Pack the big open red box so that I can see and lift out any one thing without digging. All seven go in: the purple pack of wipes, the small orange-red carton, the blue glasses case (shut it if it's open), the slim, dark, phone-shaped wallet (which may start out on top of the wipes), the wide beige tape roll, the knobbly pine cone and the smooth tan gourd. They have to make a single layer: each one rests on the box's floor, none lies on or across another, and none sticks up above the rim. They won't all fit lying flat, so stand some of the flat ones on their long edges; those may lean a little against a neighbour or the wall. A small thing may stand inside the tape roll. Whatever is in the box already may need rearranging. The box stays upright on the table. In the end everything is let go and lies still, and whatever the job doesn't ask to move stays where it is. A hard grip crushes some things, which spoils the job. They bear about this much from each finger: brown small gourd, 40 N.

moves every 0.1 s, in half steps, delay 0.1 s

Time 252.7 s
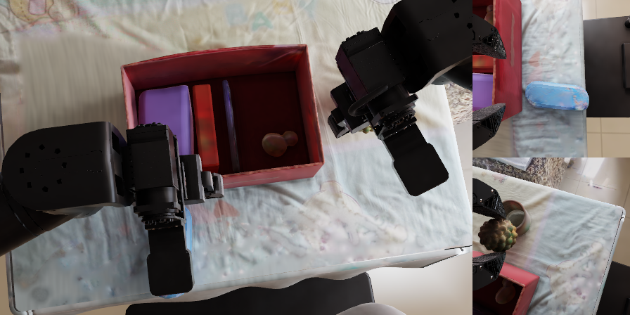C578 R541714313516598511417519448047e598643277 L480724276501600502401501489074e406654236

R385496558502462500490e368460552 L474604439496502502513
R394518555502464498490e363466536 L486586464496500502507
R406534556504466496490 L492560483
R445576528500482500490 L498526496
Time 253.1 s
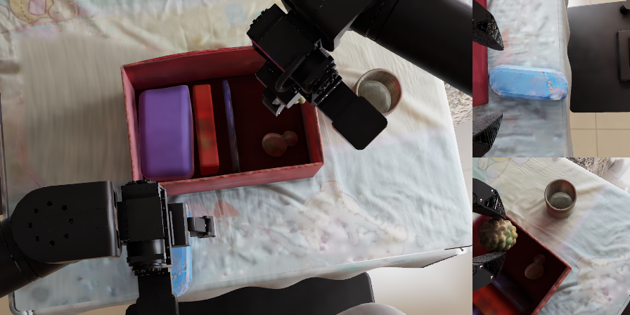C578 R519718325513598517436521426047e574641284 L477740269500600501401501489086e403657228

R477606506 L498508496
R499616494e481532486
R493604491e485514492
R508580503
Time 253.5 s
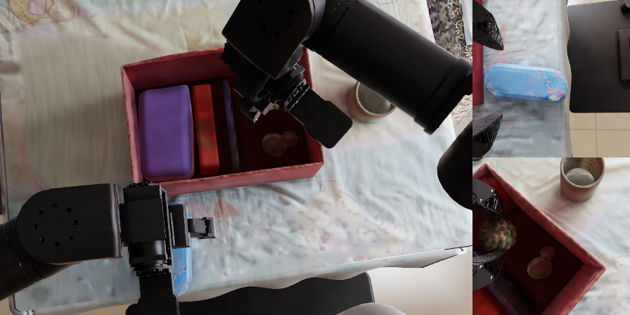C578 R515740325510598516436519426047e562647282 L476741268500600501401500489086e404658228

R508564501
R504540498
R504520498
R502508502e497488506
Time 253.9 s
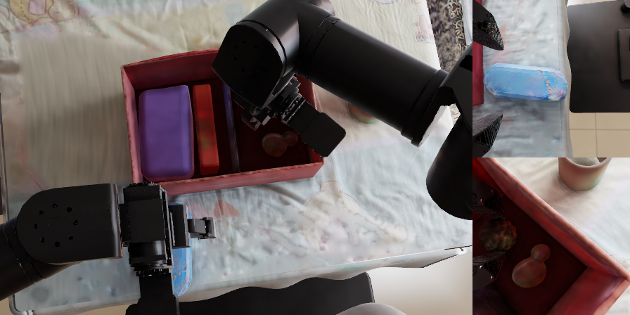C578 R516749325511598516436520425047e560648281 L476741268500600501401500490086e404658228

Re497488506
R504500502
R504500500
R504502500
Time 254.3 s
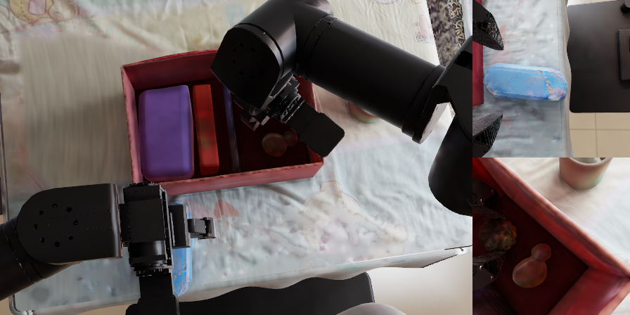C578 R515749325511598516436520425047e560647281 L476741268500600501401500490086e404658228

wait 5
R502500500500500498514 L500518500
R502500500500500498507 L500536500
L500556496498502502500
R496498500 L502566496
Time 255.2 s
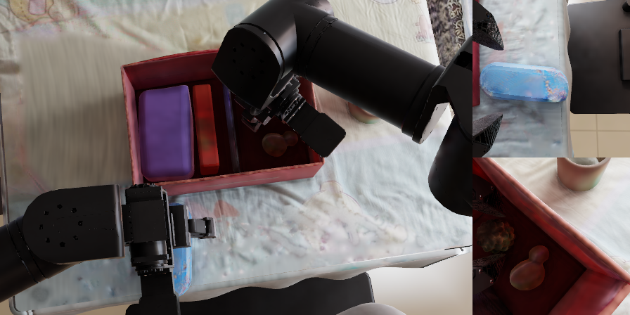C578 R516750325512598516436520426054e560647281 L476748269500600501401500490086e405659228

R496498500 L502548496
R496498500e501486506 L500524496
Re501484506 L500508500500500500461
R503496506 L500504500500502500460
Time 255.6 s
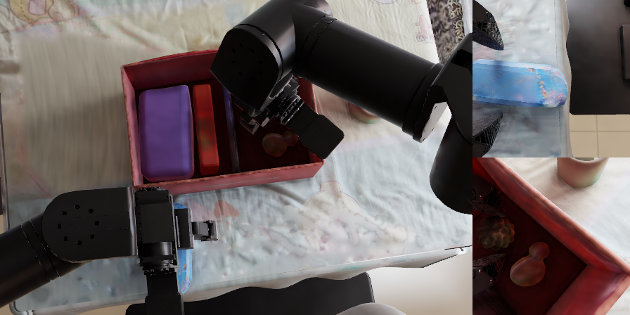C578 R516749325513598516437520425054e560646281 L477754268500600500400500490081e407662228

L500502500502502500466
L500500502502500500483
L500500500500500500486
L500500500500500500486
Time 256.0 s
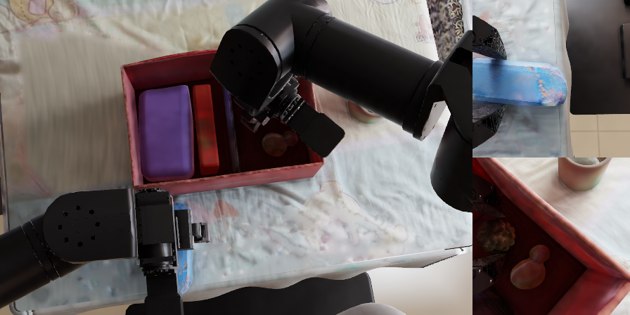C578 R516749325512598516437520425054e559645282 L477755268500600500400500491061e407662228

L500500500500500500486
hold
hold
hold
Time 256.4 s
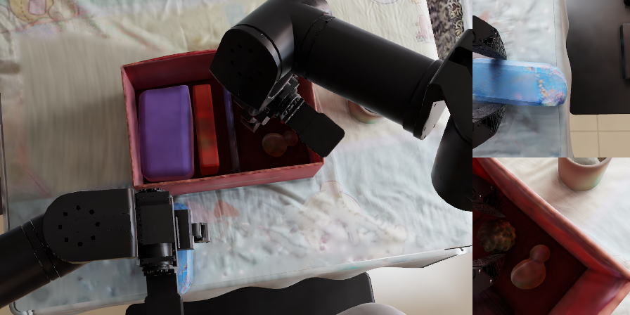C578 R516749325512598516437520425054e560645282 L477755268500600500400500491061e407661228

R500490500 L500480498
R500478500 L500462496
R502454502 L502418502
R502434502 L501382506
R493412489490516521500 L503362512
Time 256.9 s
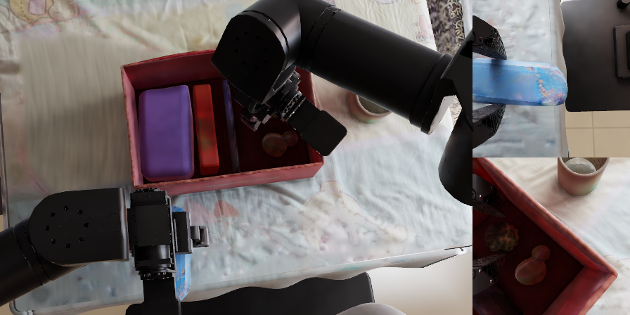C578 R516741325513598516437520425054e566643283 L477740266499600498400499491061e404657229

R489398475480530540500 L501360512
R495390471474540552500e641474501 L506362523505500492490
R488388461470544559500e647484483 L513364534507500489490
R496388461470544557500 L530414582509498469490
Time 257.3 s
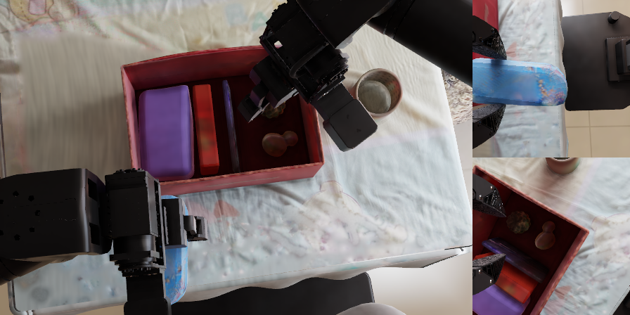C578 R512718317478597497419480446054e588639282 L478713268504600499401504491061e400650231

R494392459470544557500 L552460620512496447490
R493398455470542557500 L544486635508492443490
R495402455470540553500 L548490634506494442490
R500432466480528538500 L547494628506494444490
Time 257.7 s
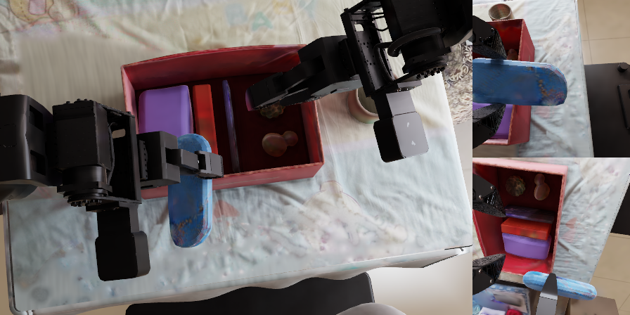C578 R510695309437577491425437482054e611640272 L491707293545589505411545491061e402649235

R503460476488516523500e545516457 L547494622506494446490
R499484486493508509500e516514478 L533496590504496460490
L520498560501496476490e539522526
L509496529501498488490e523514512
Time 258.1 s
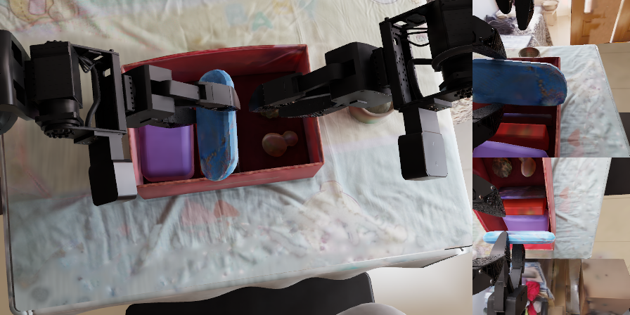C578 R509690305429570492430429491054e619642265 L498707311569572509428569491061e409652241

L505494511
L500496502
L500496502
L500496502
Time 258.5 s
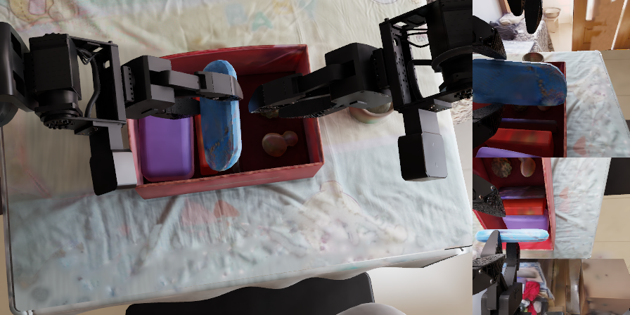C578 R510691305429570492430429491054e619642265 L499706313570571509430571491061e411654242

L500496502
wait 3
R488512499
R474524495
R459536490
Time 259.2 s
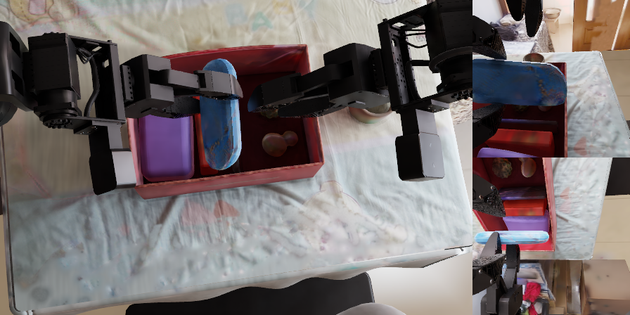C578 R508693306430571493430429491054e618644266 L499706313570571510430571491061e411654242

R453544489
R463536490
R477524493
R488512499500500500460
